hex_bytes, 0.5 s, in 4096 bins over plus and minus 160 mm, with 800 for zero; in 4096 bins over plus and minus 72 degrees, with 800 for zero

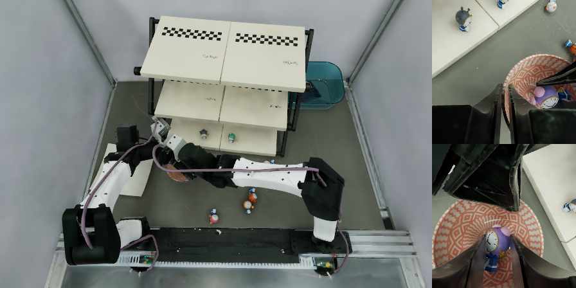R -133 806 376, -62 59 52, 58 -11 81, 28. L -160 814 423, 80 43 43, 57 -31 -76, 7. Camera 958, -3 87 49, 100 3 0

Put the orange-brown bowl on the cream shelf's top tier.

7FD7ED7FE8037FC7FF7F27F58008008017FC7FCFFF
